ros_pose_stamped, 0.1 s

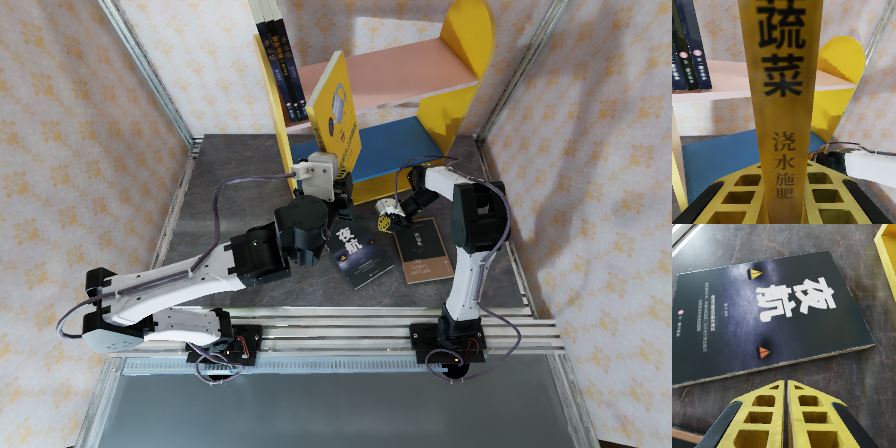R 320 -148 50, -26 69 -67, 94 33 -2, 0. L 244 -6 418, 95 -32 -6, -30 -93 22, 12. Camera -112 1 854, 48 0 -87, -1 -100 0
right_pose: {position: {x: 0.3200, y: -0.1485, z: 0.0504}, orientation: {x: -0.531, y: -0.745, z: -0.225, w: 0.334}}
right_gripper: {position: 0.0000}
left_pose: {position: {x: 0.2439, y: -0.0064, z: 0.4184}, orientation: {x: 0.726, y: -0.036, z: 0.661, w: 0.185}}
left_gripper: {position: 0.0116}

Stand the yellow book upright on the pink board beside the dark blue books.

right_pose: {position: {x: 0.3200, y: -0.1484, z: 0.0505}, orientation: {x: -0.531, y: -0.745, z: -0.226, w: 0.334}}
left_pose: {position: {x: 0.2666, y: -0.0162, z: 0.4518}, orientation: {x: 0.715, y: -0.054, z: 0.676, w: 0.170}}
left_gripper: {position: 0.0000}
